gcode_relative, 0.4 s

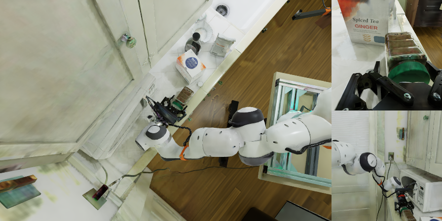R 572 -30 38, -44 -82 -36, -88 47 0, 84. Camera 612 209 1201, 3 -14 -99, -98 -21 1

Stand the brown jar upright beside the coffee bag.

G91 G1 X-0.1 Y0.1 Z0.0 A0.0 B0.0 C0.0 S83.4
